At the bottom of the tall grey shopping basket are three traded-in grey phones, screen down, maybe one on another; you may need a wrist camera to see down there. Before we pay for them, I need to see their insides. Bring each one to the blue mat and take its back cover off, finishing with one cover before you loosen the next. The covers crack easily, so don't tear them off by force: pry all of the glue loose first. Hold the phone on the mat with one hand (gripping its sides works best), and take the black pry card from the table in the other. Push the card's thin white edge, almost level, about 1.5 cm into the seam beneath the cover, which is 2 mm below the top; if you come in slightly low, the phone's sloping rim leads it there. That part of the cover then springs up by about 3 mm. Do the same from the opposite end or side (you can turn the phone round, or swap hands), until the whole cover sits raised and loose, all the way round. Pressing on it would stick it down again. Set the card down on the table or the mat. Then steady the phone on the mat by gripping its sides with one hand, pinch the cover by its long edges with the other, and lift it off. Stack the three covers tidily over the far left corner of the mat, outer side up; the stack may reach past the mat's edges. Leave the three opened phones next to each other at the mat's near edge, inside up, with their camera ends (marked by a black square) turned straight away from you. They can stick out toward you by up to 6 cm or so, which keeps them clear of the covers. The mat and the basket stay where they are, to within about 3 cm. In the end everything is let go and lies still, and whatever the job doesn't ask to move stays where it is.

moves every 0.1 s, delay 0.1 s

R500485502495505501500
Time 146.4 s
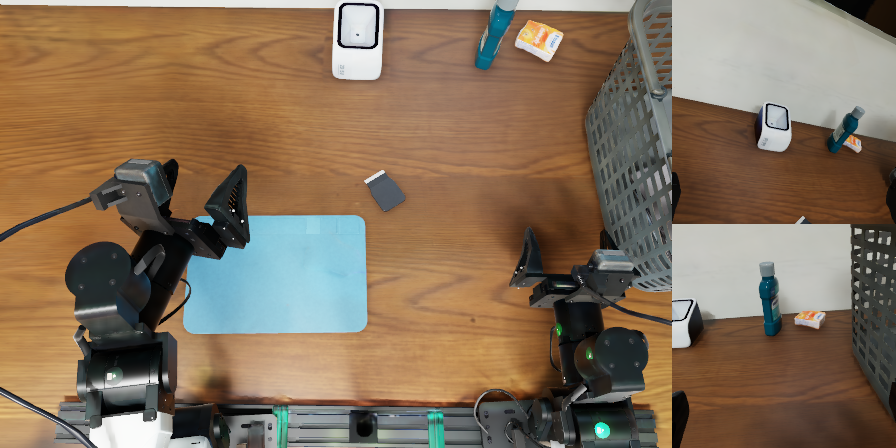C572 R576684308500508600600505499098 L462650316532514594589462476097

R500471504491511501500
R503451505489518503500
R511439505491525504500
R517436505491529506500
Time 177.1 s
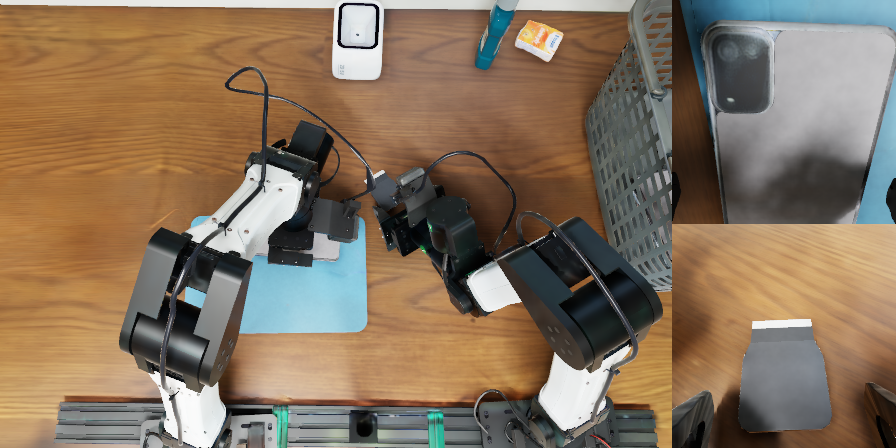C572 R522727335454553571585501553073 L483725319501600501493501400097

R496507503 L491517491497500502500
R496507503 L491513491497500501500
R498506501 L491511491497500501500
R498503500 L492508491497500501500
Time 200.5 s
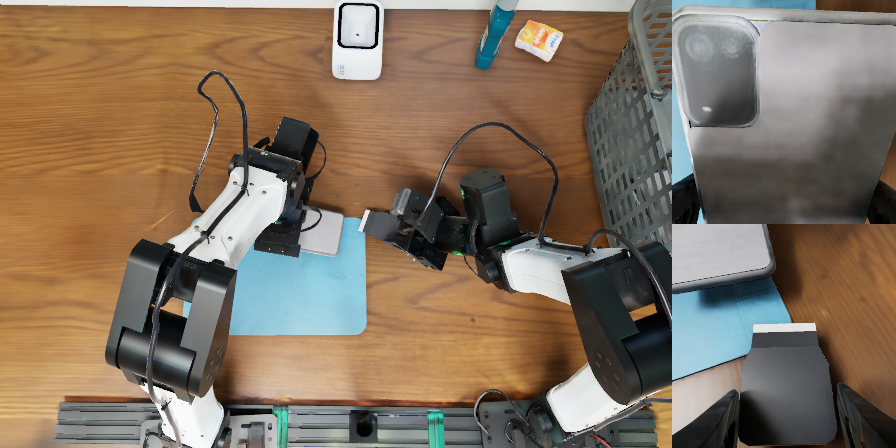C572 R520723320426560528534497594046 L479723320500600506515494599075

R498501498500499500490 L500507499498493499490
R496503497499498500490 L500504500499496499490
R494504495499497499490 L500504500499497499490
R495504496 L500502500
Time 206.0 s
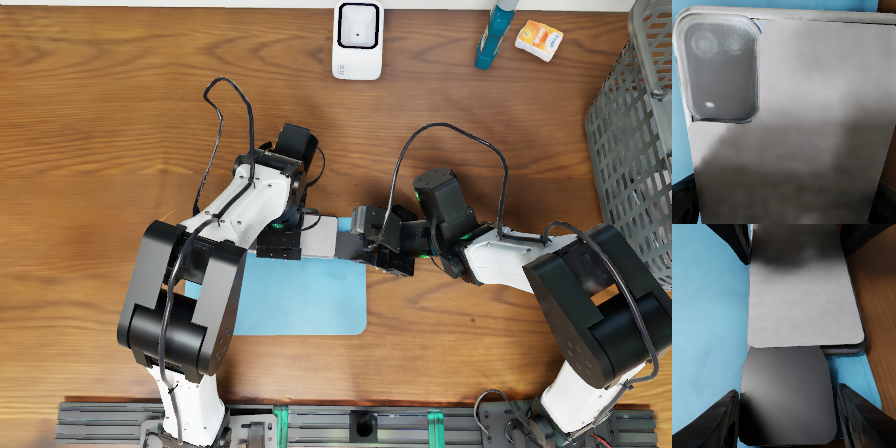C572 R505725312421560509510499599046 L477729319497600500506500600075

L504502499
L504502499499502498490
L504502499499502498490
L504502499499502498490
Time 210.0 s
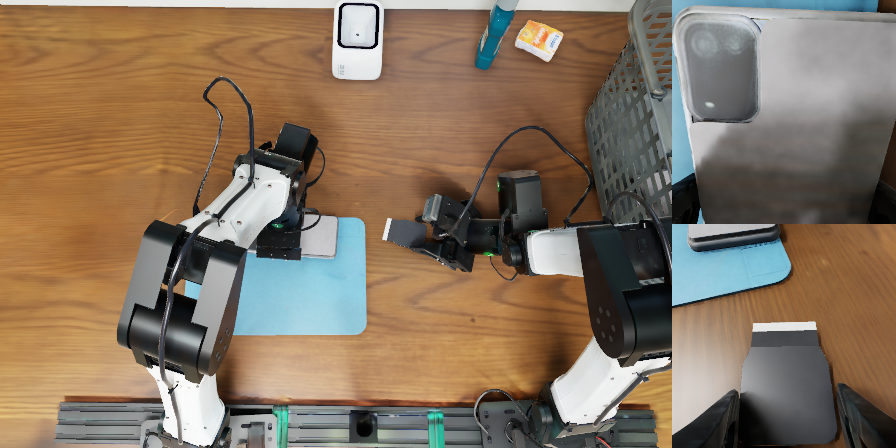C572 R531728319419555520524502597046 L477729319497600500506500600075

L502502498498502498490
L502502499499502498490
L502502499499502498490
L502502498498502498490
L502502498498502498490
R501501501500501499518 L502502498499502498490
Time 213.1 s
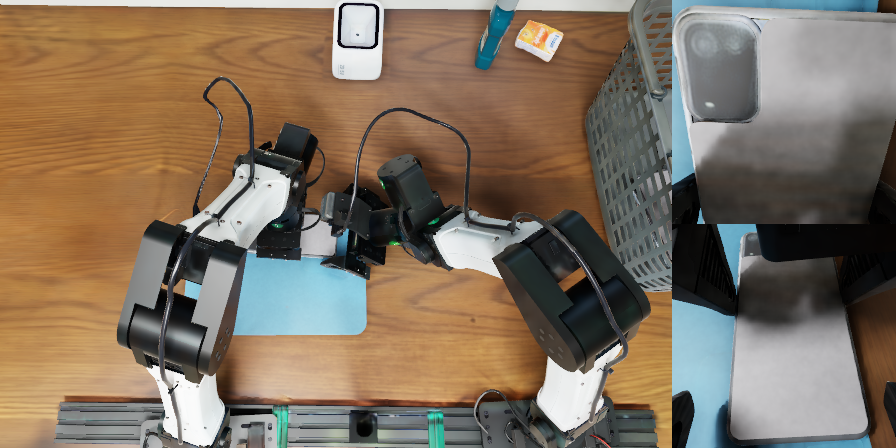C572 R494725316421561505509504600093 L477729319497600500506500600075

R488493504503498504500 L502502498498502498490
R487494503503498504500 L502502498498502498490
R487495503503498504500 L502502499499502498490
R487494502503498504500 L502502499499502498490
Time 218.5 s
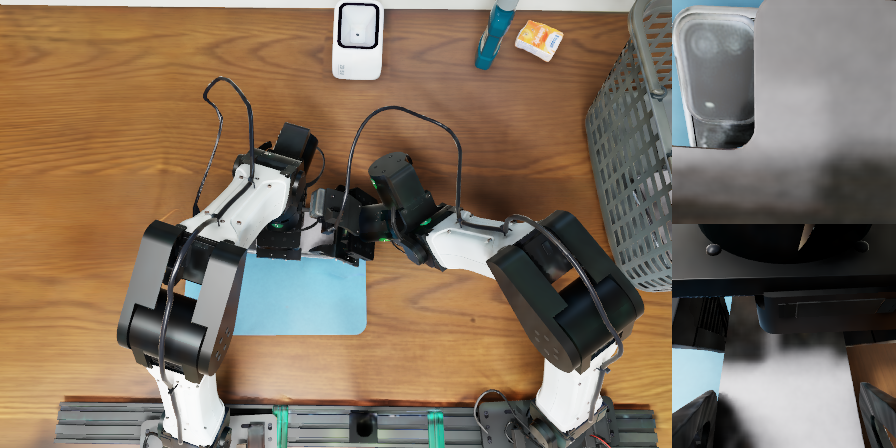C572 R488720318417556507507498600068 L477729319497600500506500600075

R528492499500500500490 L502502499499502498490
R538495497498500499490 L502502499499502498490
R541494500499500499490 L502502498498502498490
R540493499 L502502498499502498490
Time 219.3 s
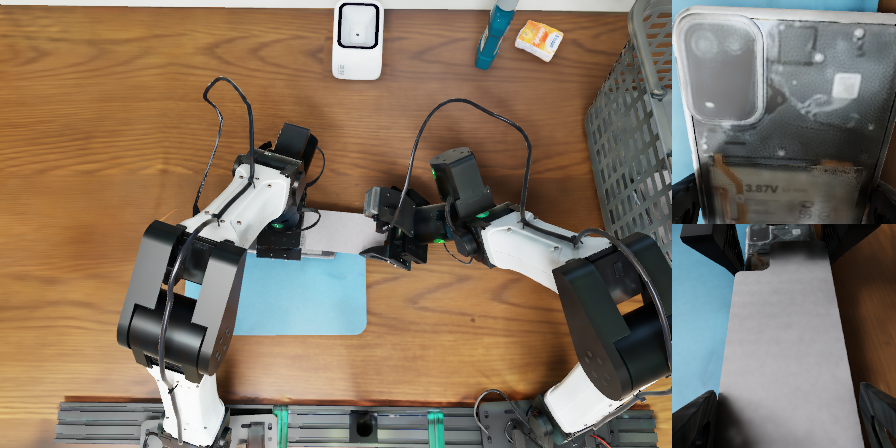C572 R511717315420559505510505599068 L477729319497600500506500600075

R536474503505496502490 L502502499499502498490
R528471508507496503490 L502502498498502498490
R527466513510496504490 L503489502503502497490
R530464513509496504490 L505476506507502495490
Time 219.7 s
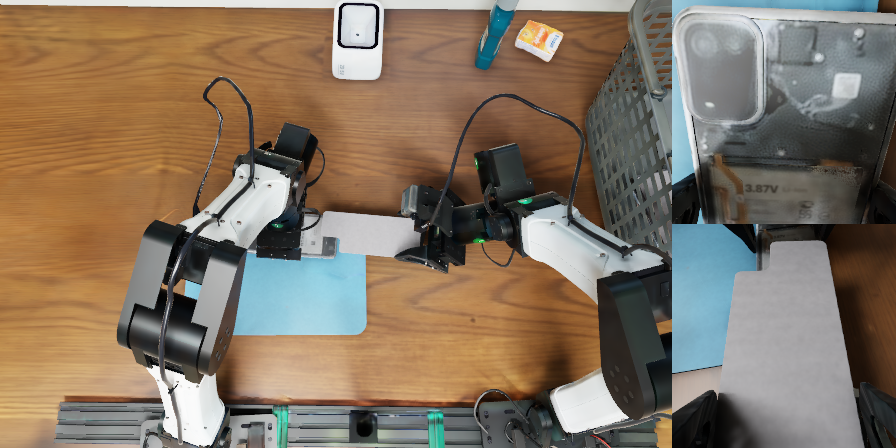C572 R523712313421561502510510599068 L477729319497600500506500600075

R521473512509497503490 L504463509511504494490
R509481513511496503490 L505451511515506493490
R501488509508497503490 L499451508514513493490
R500491507505498502490 L493459501511520494490
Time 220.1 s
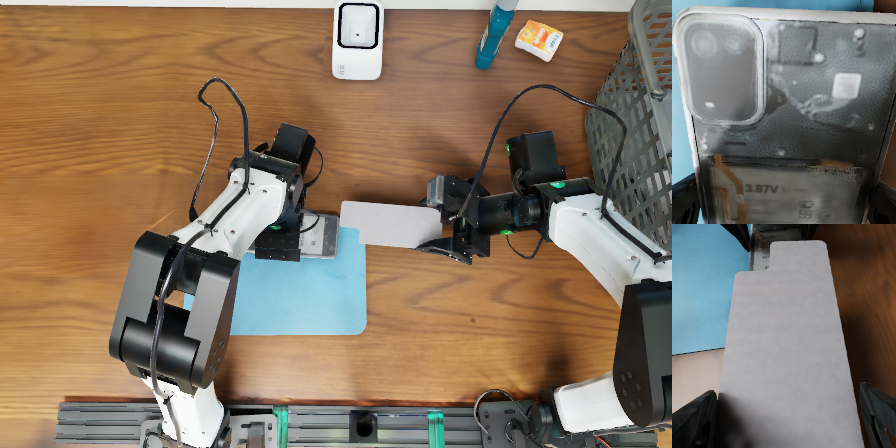C572 R530706315420560504509506599068 L477726318499600502506498600075

R500492507503499502490 L487472492507526496490
R500492507503499502490 L487479488505530498490
R500493506 L487479488505532498490
R501497504 L488478489505533498490
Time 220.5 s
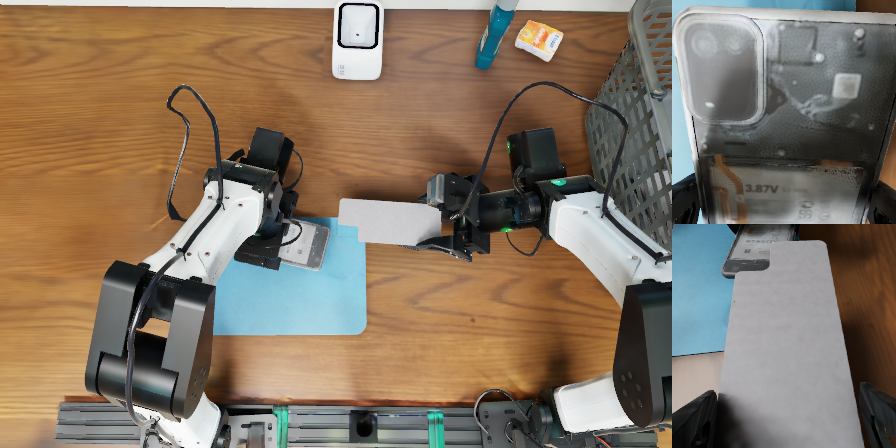C572 R529705316419558504507502600068 L473722314504600505526495596075

R501499502 L487479489505533498490
L487480488506533498490
L487480488506533498490
L486480487506533499490
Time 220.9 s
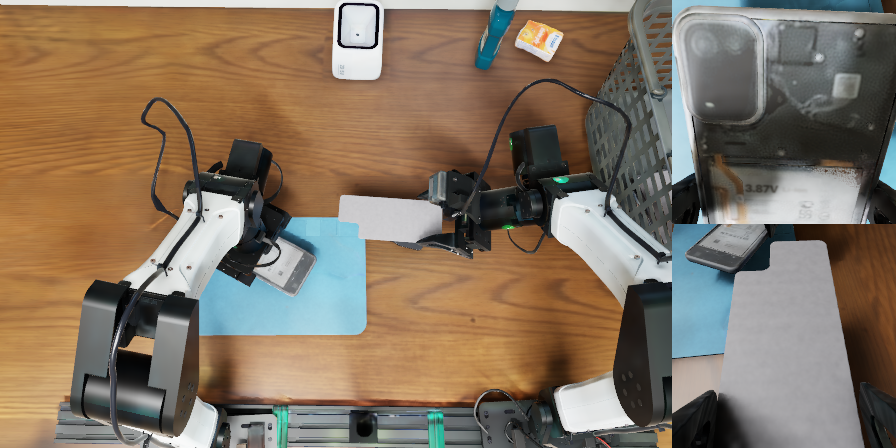C572 R530704317418557505507501600068 L467721307505600500551497586075

L486481488506533499490
L486482488506533499490
L485483489506533499490
L485484488506533500490
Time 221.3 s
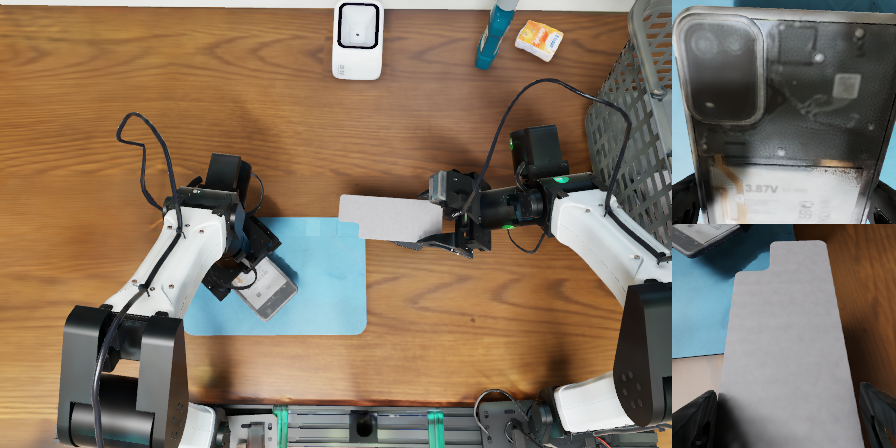C572 R530704317418557505507501600068 L462721301505600497572498569075

L485484488506533500490
L484485488506533501490
L483485489507533501490
L482486488507534502490
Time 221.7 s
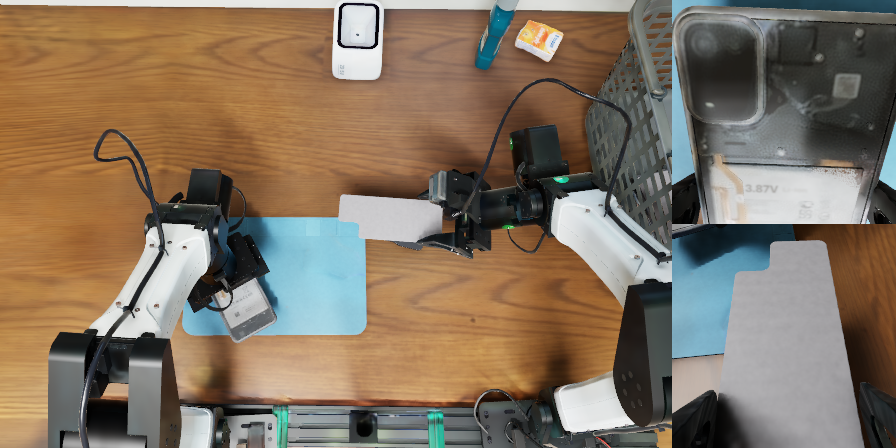C572 R530704317418557505507501600068 L458720295505600494586498551075

L481486488507534502490
L480487488507534503490
L481493490507531503490
L483498492507528504490
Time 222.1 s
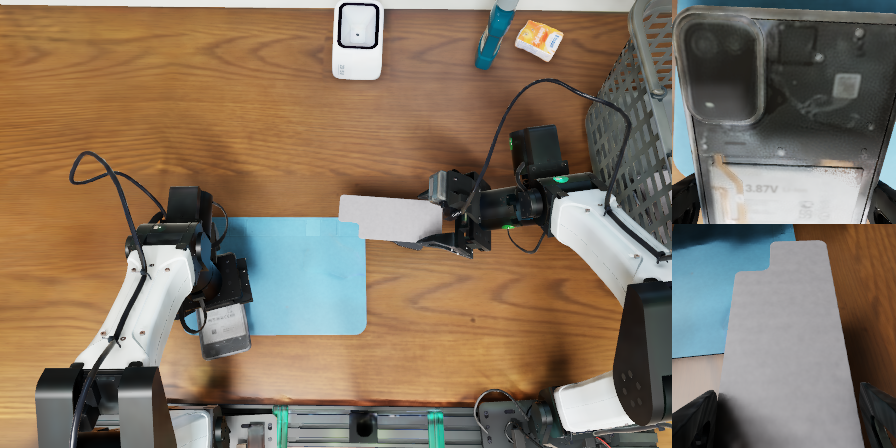C572 R530704317418557505507502600068 L452720288504600494598497522075

L488504497506521503490
L491505504507515503490
L494501508507510502490
L495500507505507502490
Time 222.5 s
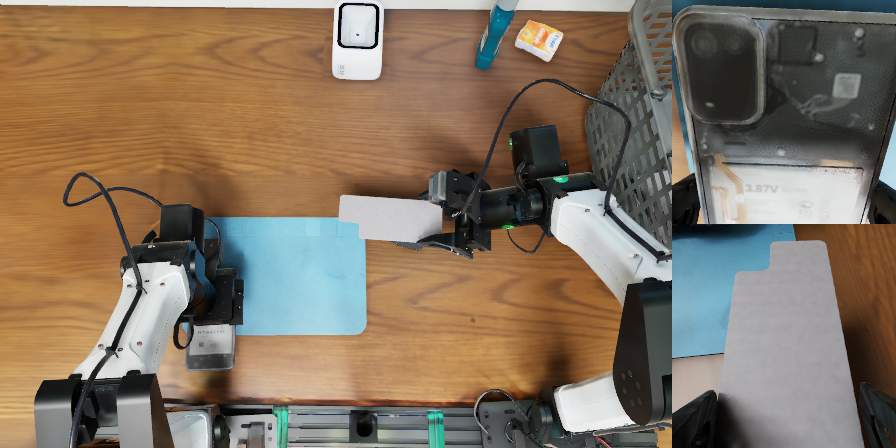C572 R530704317418557505507502600068 L450724284503600494600498506075

L495500508505505502490
L495502508505504502490
L496502507504504502490
L496499507504503502490
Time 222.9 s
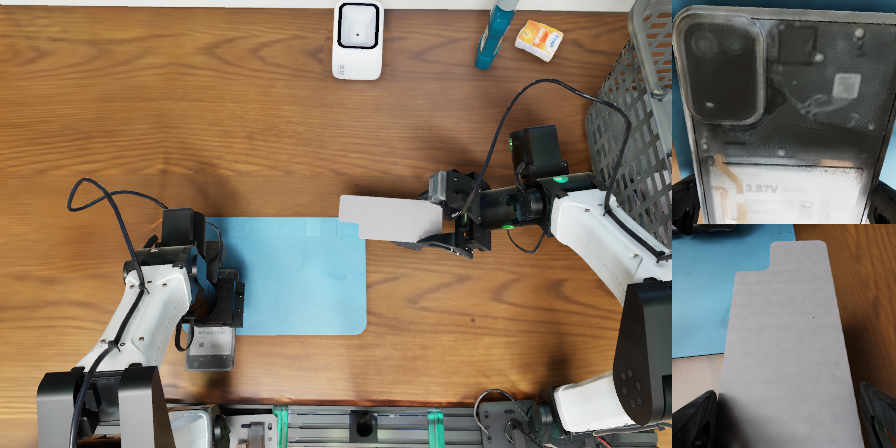C572 R530704317418557505507502600068 L449727284502600495600498503075

L496500506504503502490
L496502505504503502490
L497501504503503501490
L497499504503503501490
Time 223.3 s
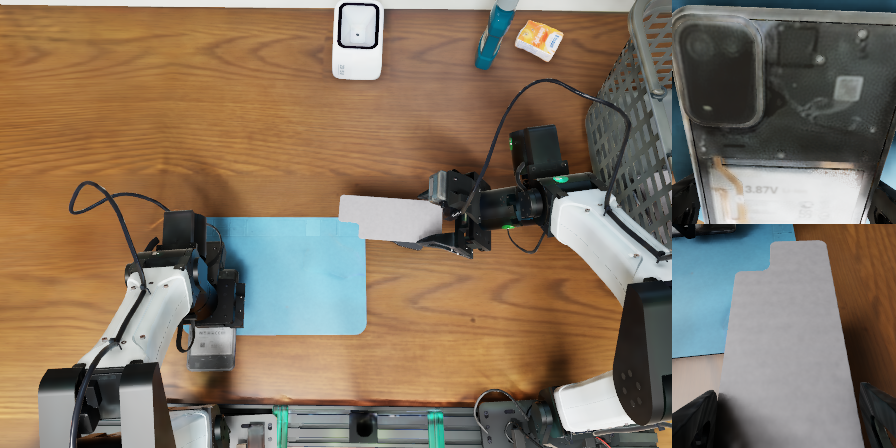C572 R530704317418557505507502600068 L449729284502600496600498503075

L497499504502503501490
L497499504502503501490
L497498504502503501490
L497498504502503501490
L497498504503503501490
L497498504503503501490
L497498504502503501490
R485503500 L497498504502503501514
R471506501500499500490 L497498504503503501509
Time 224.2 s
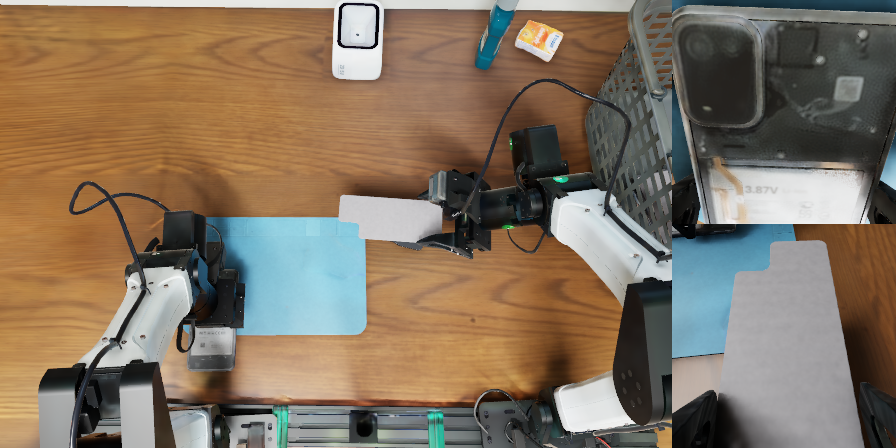C572 R530704317418557505507502600068 L449729284502600497600498503075

R460510498 L496498504503503502506
R458516494493500498490 L493499503502503504500
R464518493492502497490 L493499503502503503500
R465519494492502497490 L493490508507503504500
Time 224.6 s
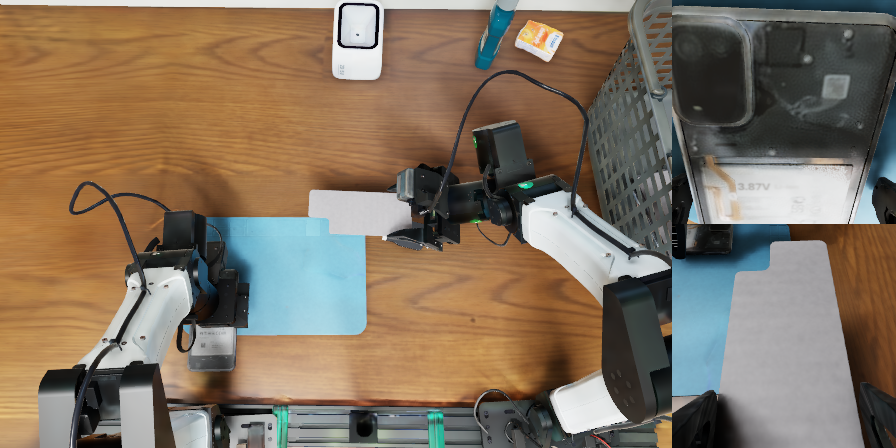C572 R517704319417555505503496600068 L450728284504600497600496503084

R463517496494503497490 L493482513512503504500
R464515497494502497490 L492476516516503505500
R463512500495503497490 L493468521519503504500
R461510504497503498490 L493465522520503504500
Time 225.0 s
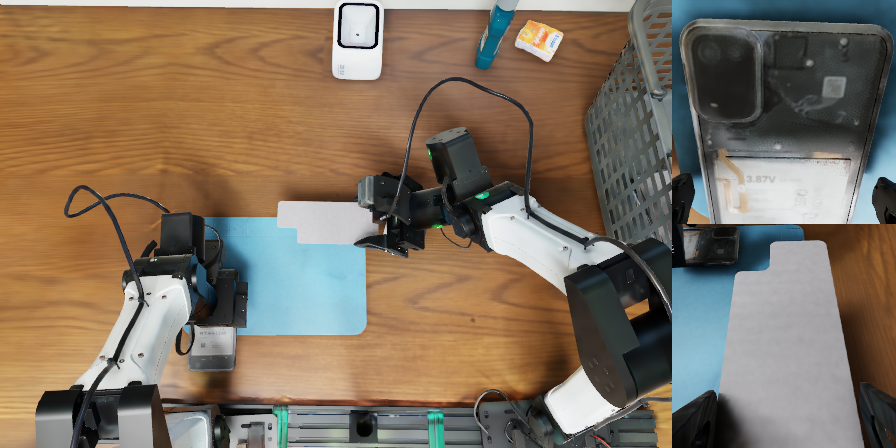C572 R504709317417556501501500600068 L450726286502600504600498502084

R462509504498502498490 L493466520519503504500
R461510502498502498490 L484466514512505503500
R460510503499502498490 L475465507506508503500
R461509503499502498490 L473464508503510502500
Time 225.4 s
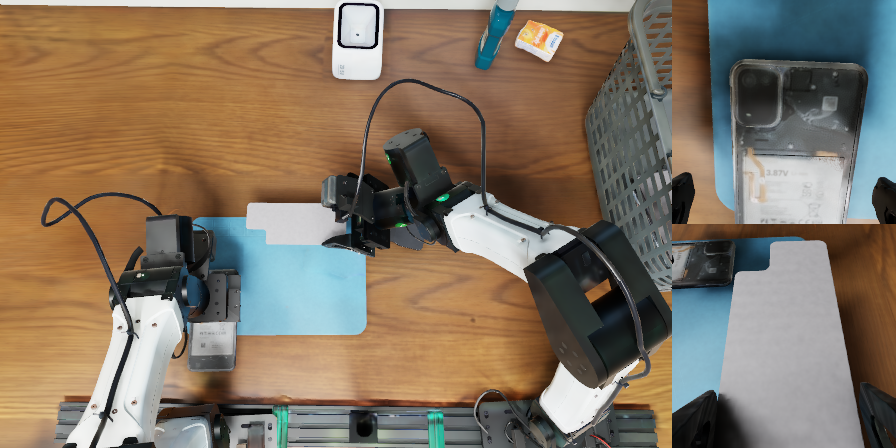C572 R493712318418557499500501600068 L448720289501599515600499503084

R461509503499502498490 L470461511502514502500
R460509504 L468461508499516501500
R461508504 L468465506497517501500
R460509503500502499490 L470468507499517501500
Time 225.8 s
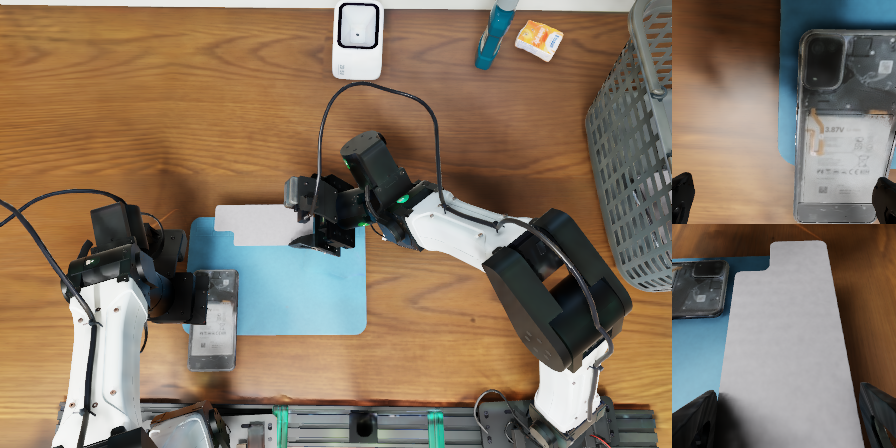C572 R480715318418557498498502600068 L438713285501600505600499500084

R458510504 L471470506499516502500
R460509503 L473472505499515503500
R464511502500502499490 L480477507502512504500
R469511502 L487481509504509504500
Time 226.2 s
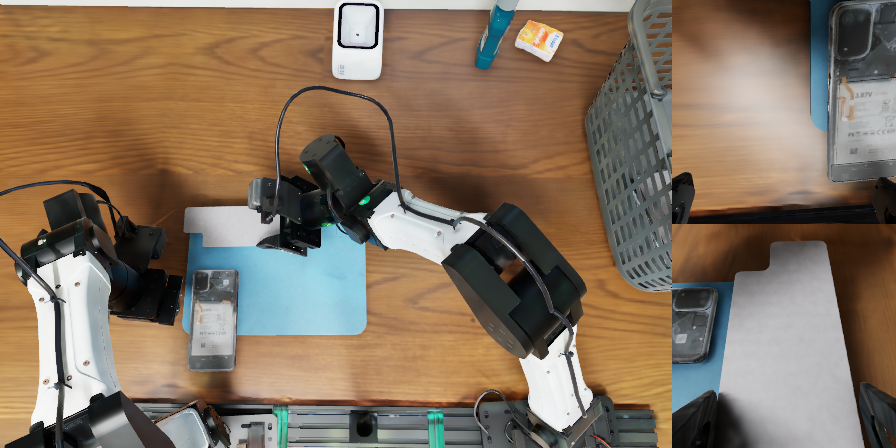C572 R466718318418558497497502600068 L430707284505600496599495490084

R477510503 L492484508505507504500
R482511501 L492485508505505504500
R485511501 L492485508505504504500
R488509501 L493485508505504504500
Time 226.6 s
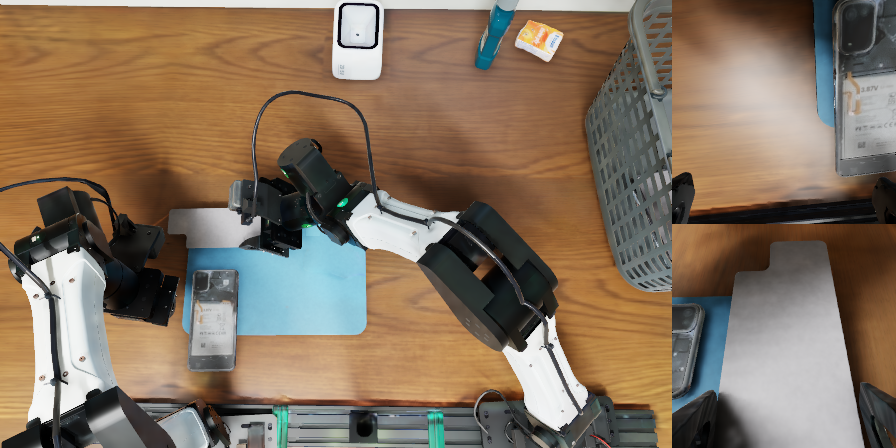C572 R459721319418558497498502600068 L429706284504600495599495486084

R490510500 L494487506505503503500
R491510500 L496491503504502502500
R491509500 L498493502503501501500
R493508498 L499496501
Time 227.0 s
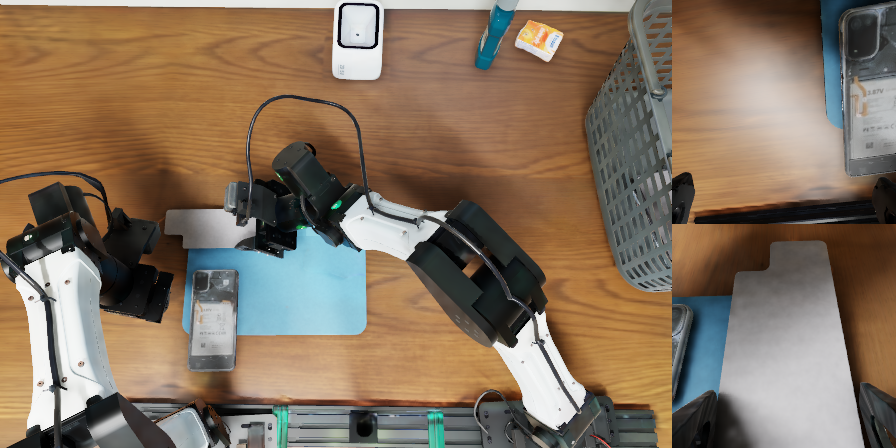C572 R457724319418558497498503600068 L427703286502600498598498483084

R494508499 L500498501
R494508499
R495510499
R495509498
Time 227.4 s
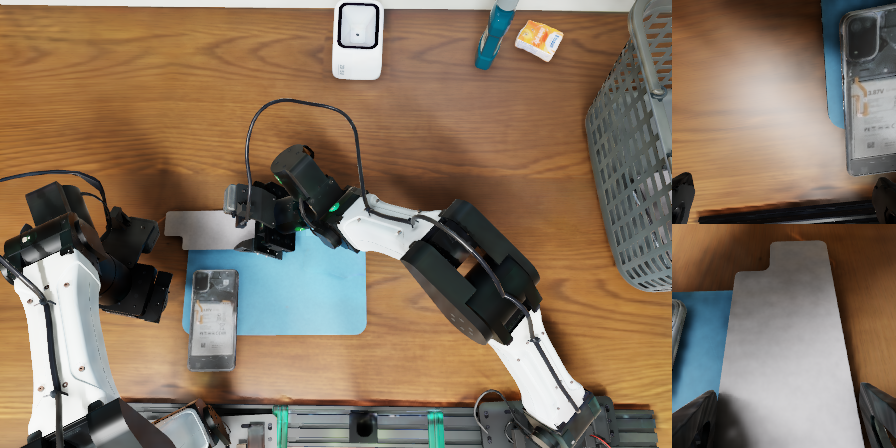C572 R456727319418558497498502600068 L427703286501600499598498482084

R496506498
R496503498
R496502498
R496502498
R496502498
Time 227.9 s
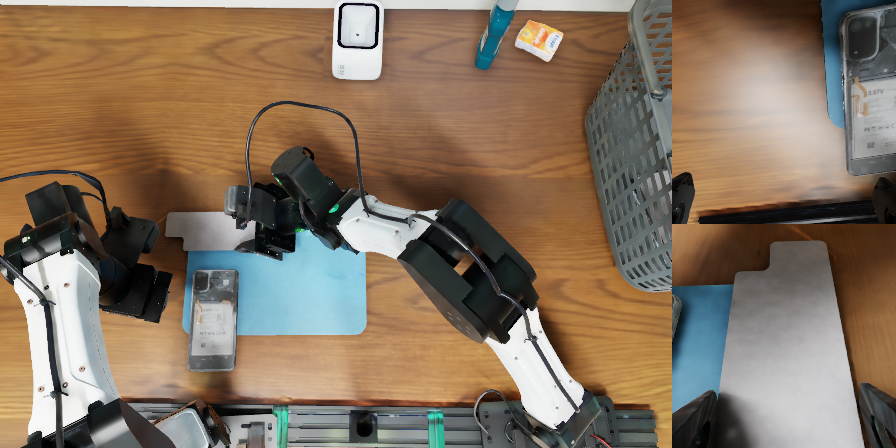C572 R456728319418558497498502600068 L427703286501600499598499482084

R497503498
R499503499
R500503500
R500502500
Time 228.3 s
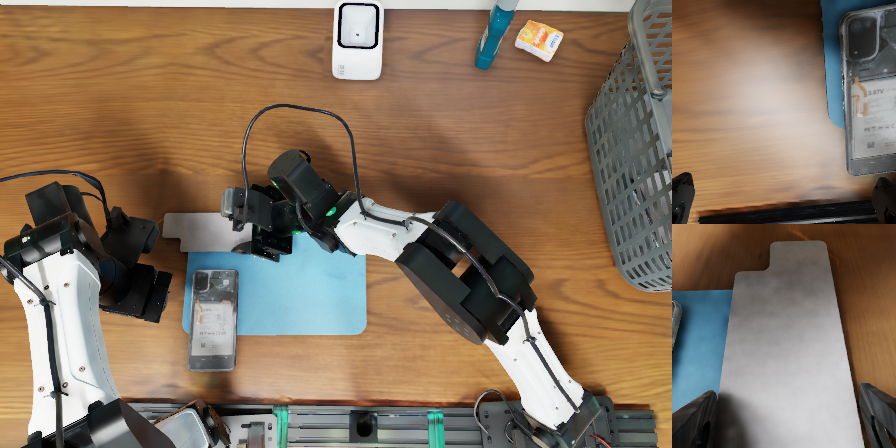C572 R455728319418558498499502600068 L427703286501600499598499482084

R501502500
R501502500
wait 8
R500501500500499499516
R500501500500499499516
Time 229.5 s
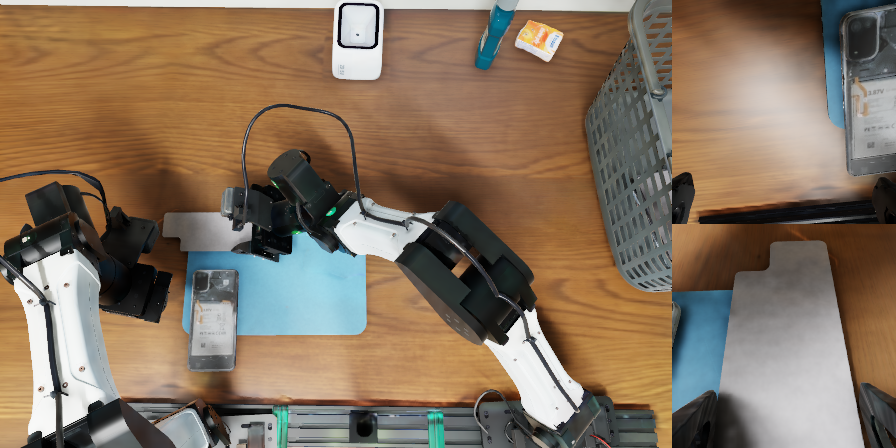C572 R455728319418558499499502600070 L427703286501600499598499482084

R500500500500499500511
hold
R499487500501499502500
R497473502503499504500
R498459504505500506500
R499446505507500507500
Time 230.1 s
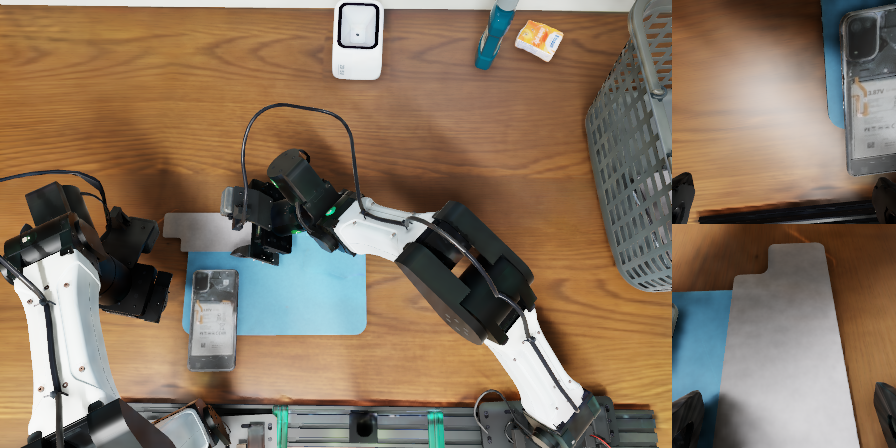C572 R455728319419558499500502600083 L427703286501600499598499482084

R517435507507504505500
R536429508506509503500
R543435508505510502500
R544445513505512501500
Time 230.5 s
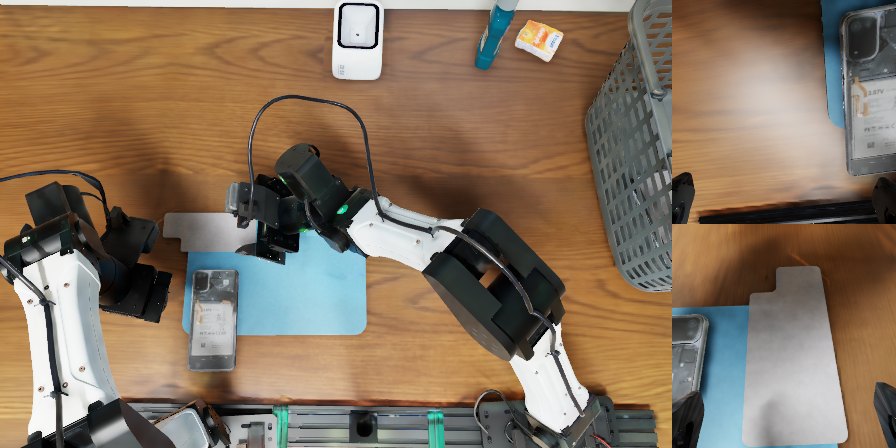C572 R461716318419558502502499600083 L427703286501600499598499482084

R543455511504511500500
R531467507503508500500
R530465507503508500500
R534463506503509500500
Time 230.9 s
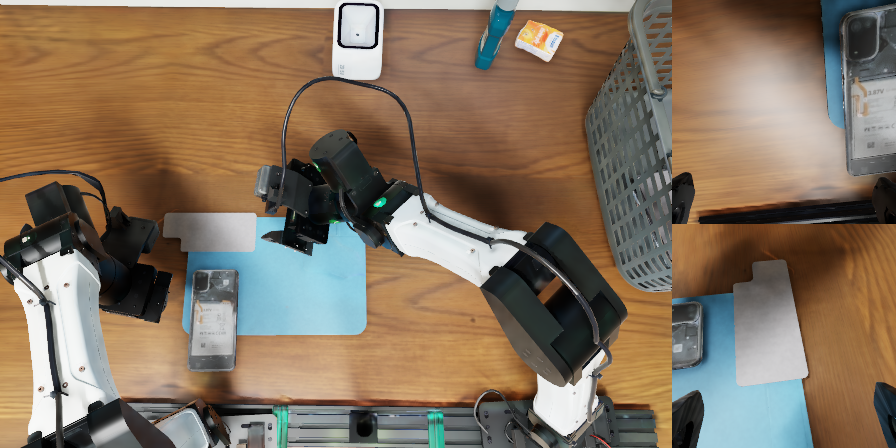C572 R471708321421560510511498599083 L427703286501600499598499482084

R541458506503510500500
R530461507504508502500
R530462507504508501500
R535466504502508500500
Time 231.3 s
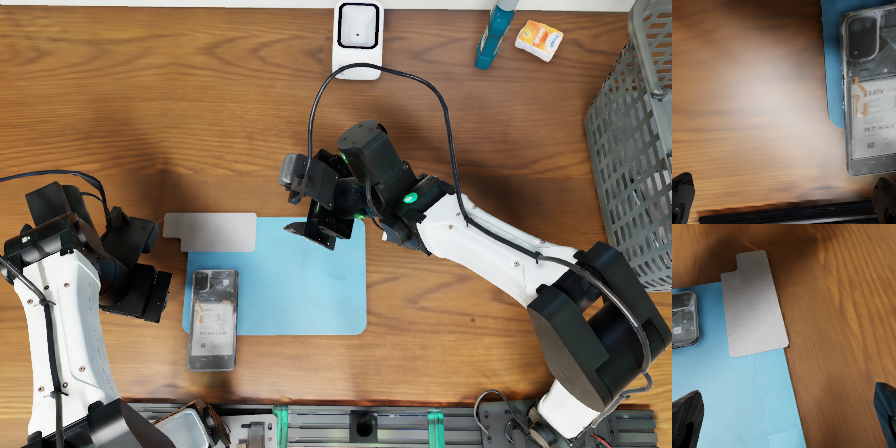C572 R481701322424563516519497598083 L427703286501600499598499482084

R542463505502510499500
R531464506504508501500
R530464505504507501500
R535468503503508500500
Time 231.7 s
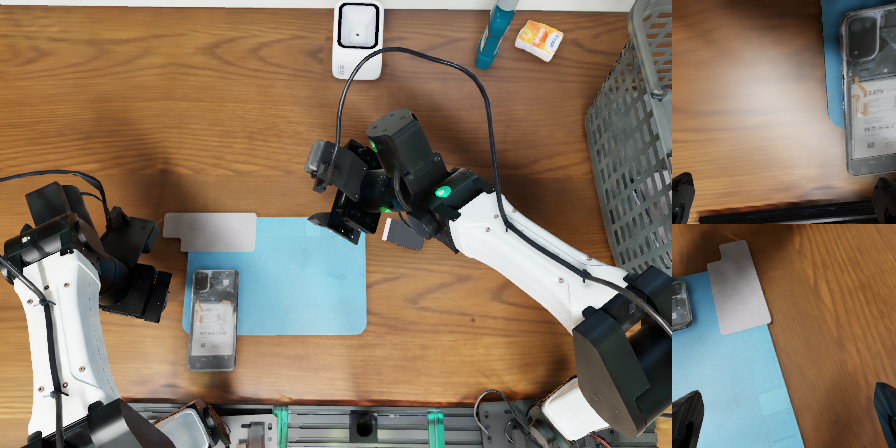C572 R492694324428566521527498596083 L427703286501600499598499482084

R541464505503509500500
R531466504505507501500
R537462503504508500500
R548458503503511498500
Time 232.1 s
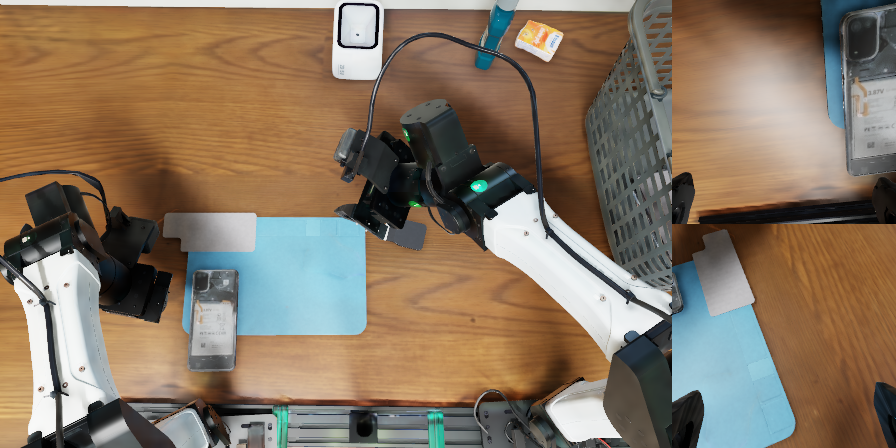C572 R503689324433570525535500594083 L427703286501600499598499482084

R552451508504512499515
R545445511508511501515
R539449509508509501507
R527461506507506501500
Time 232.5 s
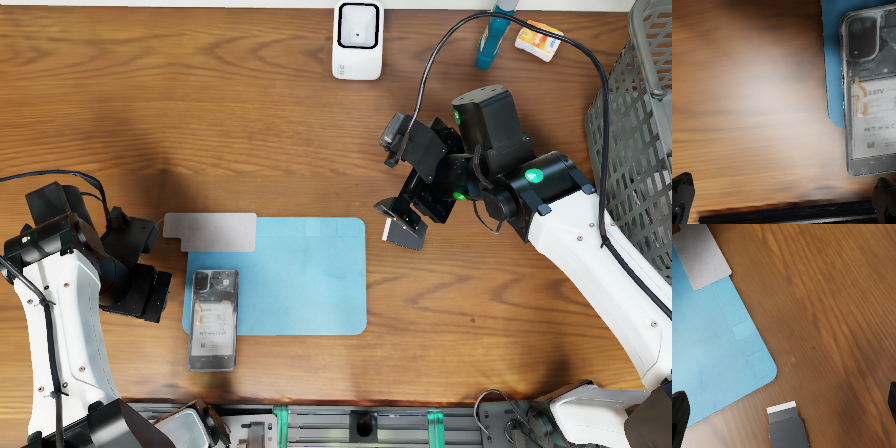C572 R519682325440574530546501589097 L427703286501600499598499482084

R527461506507506501500
R532460504506507500500
R539456505506508500500
R528459505508506501500
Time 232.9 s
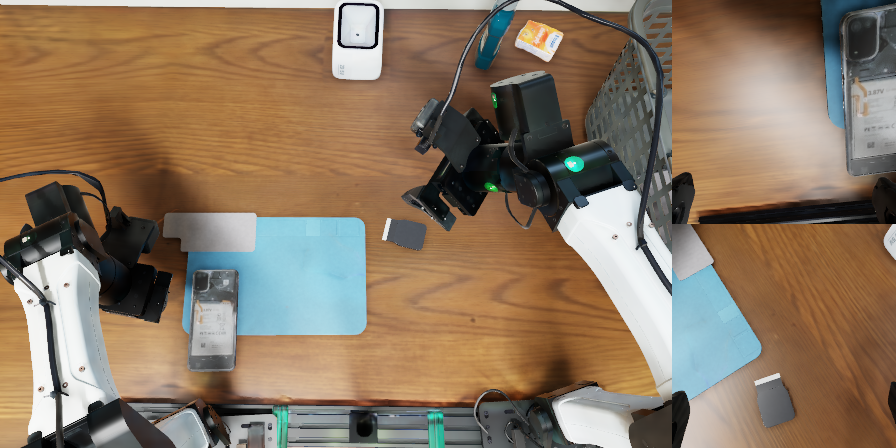C572 R529676327445577532553502585097 L427703286501600499598499482084

R527460504508506500500
R531461501506506500500
R539457503506508499500
R529462503507506500500
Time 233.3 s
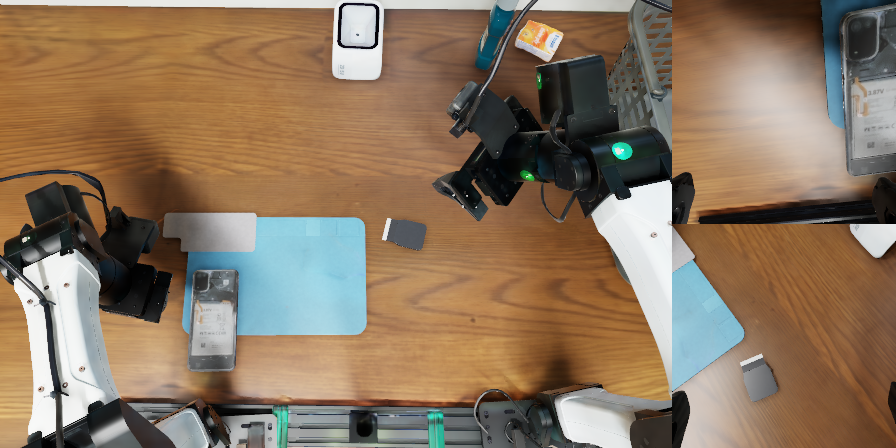C572 R537671328449578535558502581097 L427703286501600499598499482084

R527464502507505500500
R531465500505506499500
R538462502505508499500
R527470503505505499500
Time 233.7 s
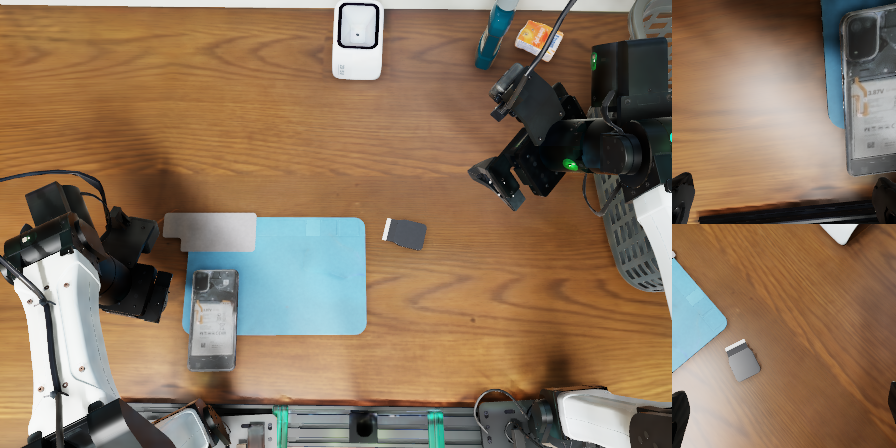C572 R549662329454580539565500576097 L427703286501600499598499482084

R527475503504505499500
R531476502502506498500
R540471502503508497500
R529475502504505498500
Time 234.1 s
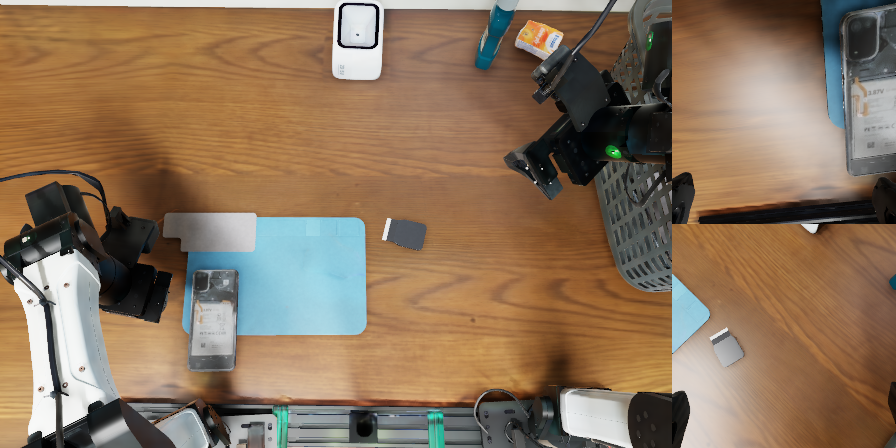C572 R560656330459582541571500570097 L427703286501600499598499482084

R530478501505505497500
R534480500504506496500
R542477499503508495500
R531480499504506496500
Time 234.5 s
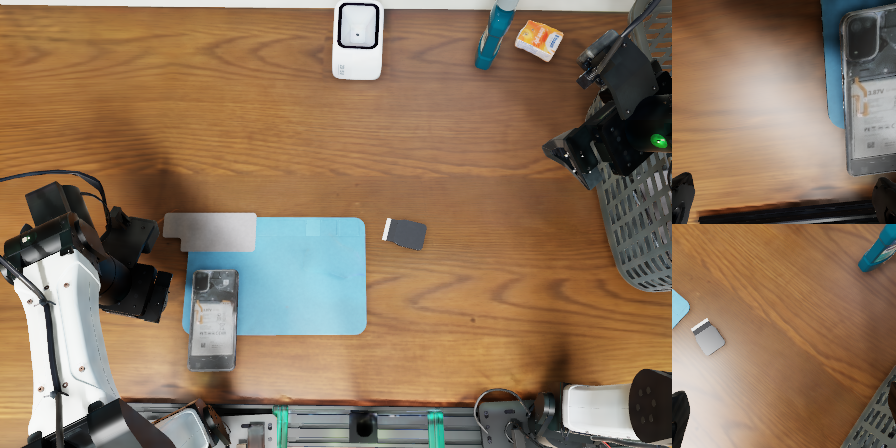C572 R569652331464583543575498566097 L427703286501600499598499482084

R532483499504506495500
R536484497504507494500
R544483497504509493500
R532486497503506494500
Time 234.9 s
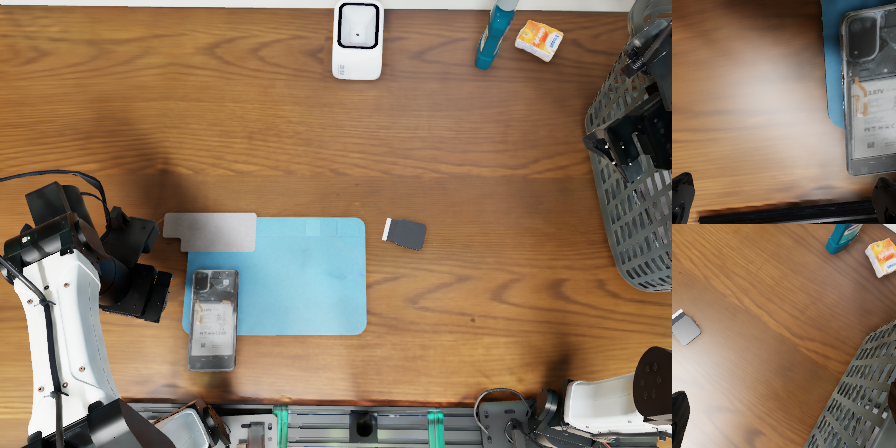C572 R582648331472584546581494559097 L427703286501600499598499482084

R532488496503506494500
R536489495503507493500
R545489494503509491500
R533490494503506493500
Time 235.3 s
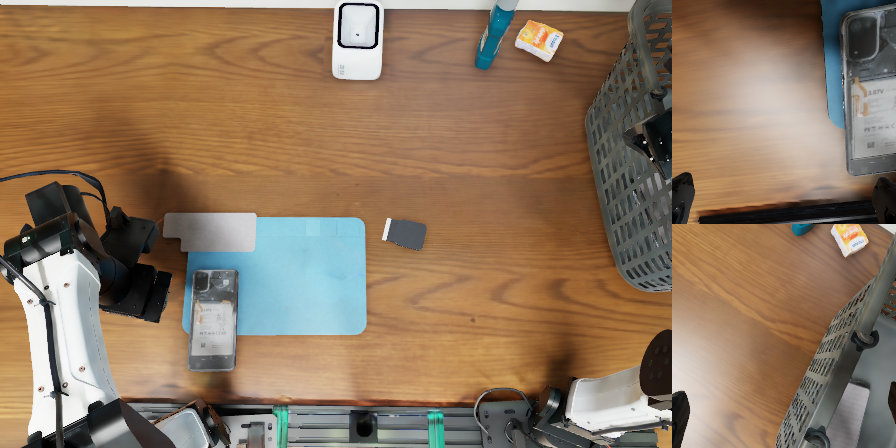C572 R594647331481586548584490552097 L427703286501600499598499482084

R533491494503506493500
R537491493503507492500
R545491492502509491500
R533491494502507492500
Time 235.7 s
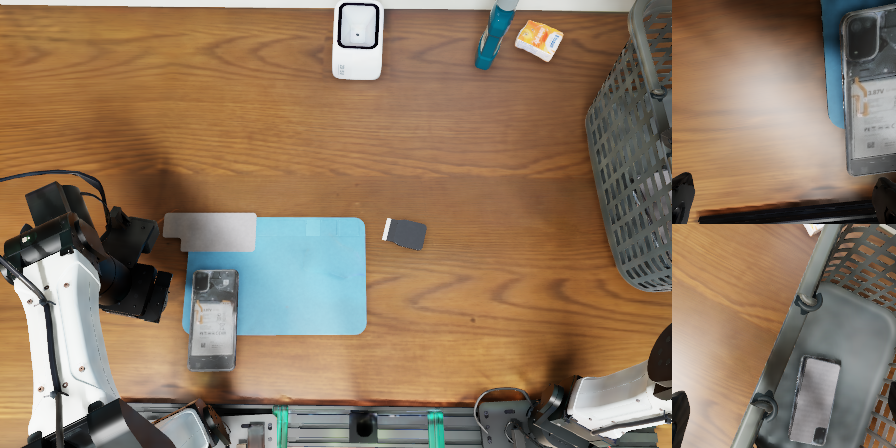C572 R604647331488586549587485547097 L427703286501600499598499482084

R533493494502507492500
R536493493501508491500
R546493493502510490500
R535493494502508492500
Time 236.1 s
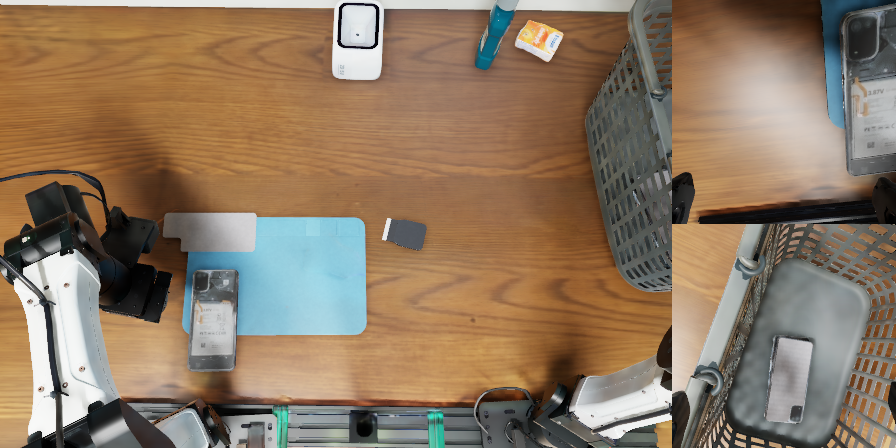C572 R617647330500587549589478539097 L427703286501600499598499482084

R532501494499508494500
R532506494497509494500
R539512494496511494500
R530507494498509495500
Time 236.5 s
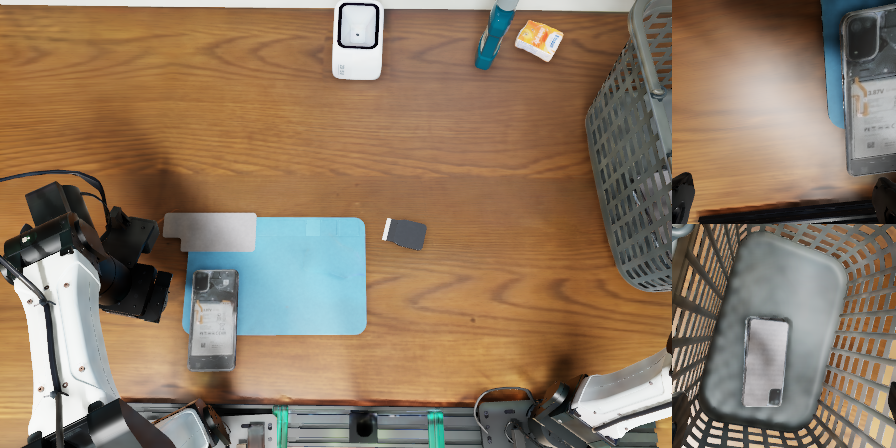C572 R626650329507589546591476534097 L427703286501600499598499482084

R521516492495508498500
R514526492493508501500
R515536493490510503500
R512527494493509503500
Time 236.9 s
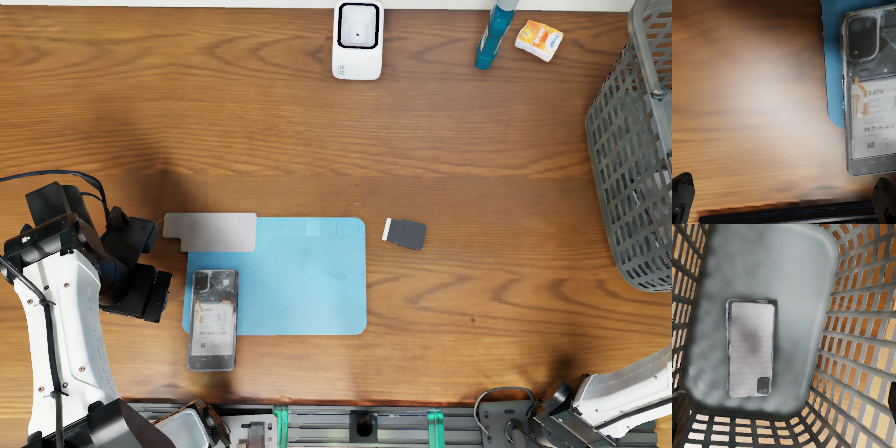C572 R634658329511592538592476530097 L427703286501600499598499482084

R509528494493508503500
R505530493493508504500
R503537493491508506500
R503529495493507505500
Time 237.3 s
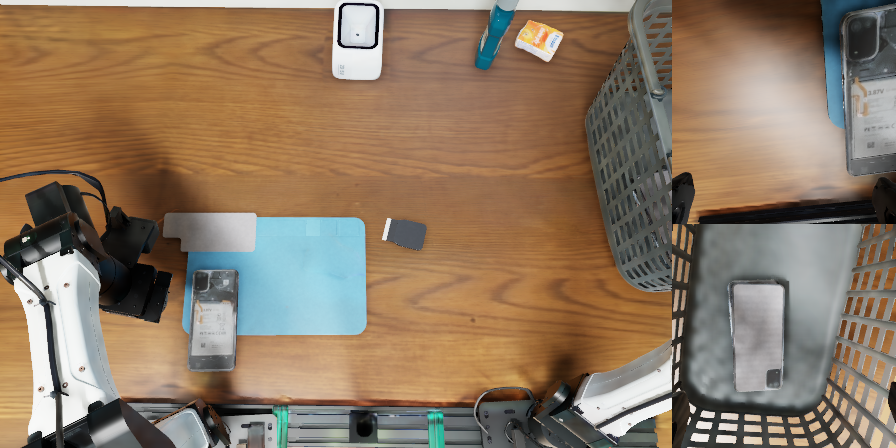C572 R636670328509596528595484527097 L427703286501600499598499482084

R503529496493507504500
R502528496493506504500
R502530496493506505500
R501528496493506504500
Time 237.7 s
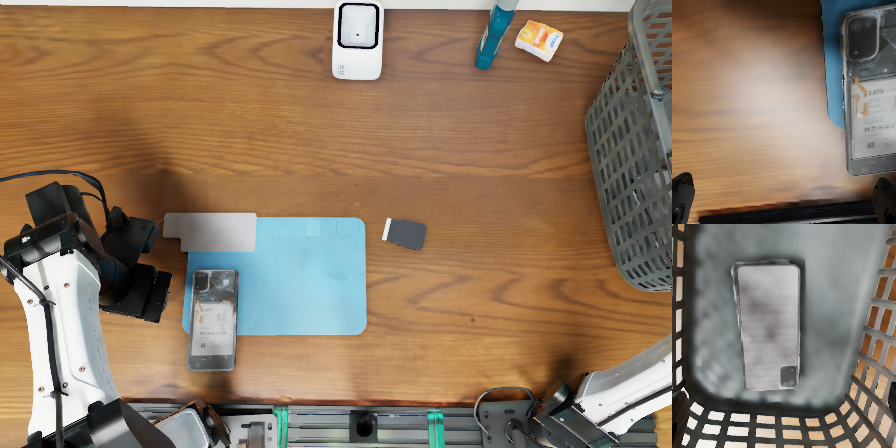C572 R636679327505598519597491524097 L427703286501600499598499482084

R501518497496505502500
R500512497497504502500
R500510498498503501500
R500512499498503502500
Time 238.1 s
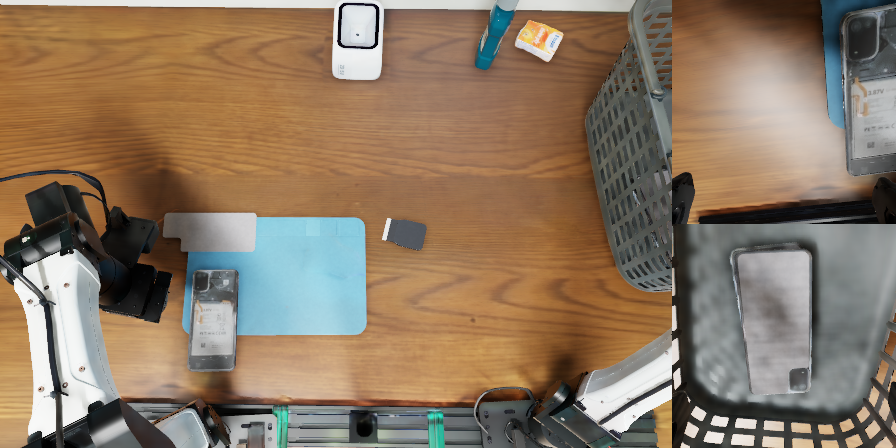C572 R637688327500599511598497522097 L427703286501600499598499482084

R500511498498503502500
R499509499498503501500
R499508499498503501500
R499508499498503501500
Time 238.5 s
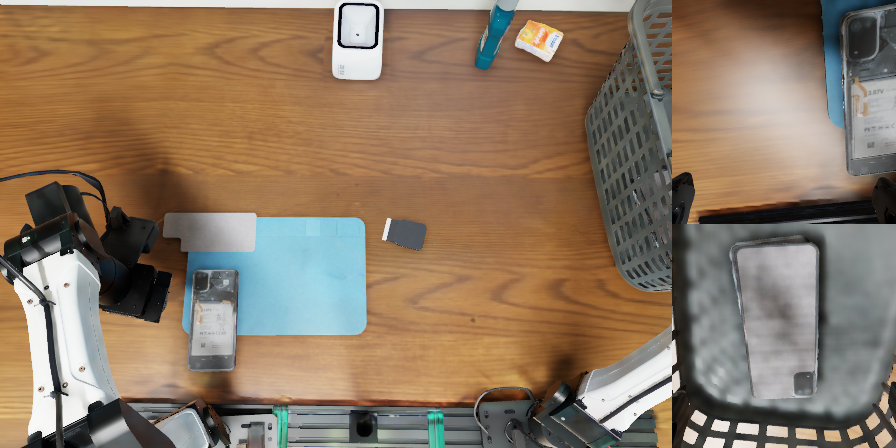C572 R637692327498600508598500521097 L427703286501600499598499482084

R499508499498503501500
R499505499
R499502499
hold
